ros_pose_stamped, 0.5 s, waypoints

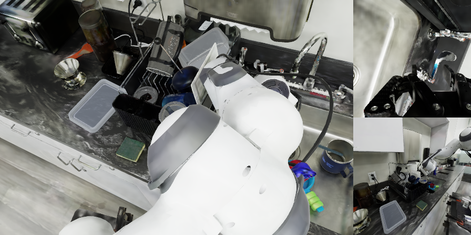R 689 -213 254, 67 10 -74, 71 19 68, 52. Camera 50 -221 1046, 48 26 -83, 27 -95 -14
pose: {position: {x: 0.6886, y: -0.2127, z: 0.2545}, orientation: {x: 0.580, y: 0.729, z: 0.264, w: 0.250}}
gripper: {position: 0.0517}

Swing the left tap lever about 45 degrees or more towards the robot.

pose: {position: {x: 0.7377, y: -0.1998, z: 0.2557}, orientation: {x: 0.666, y: 0.610, z: 0.368, w: 0.223}}
gripper: {position: 0.0516}
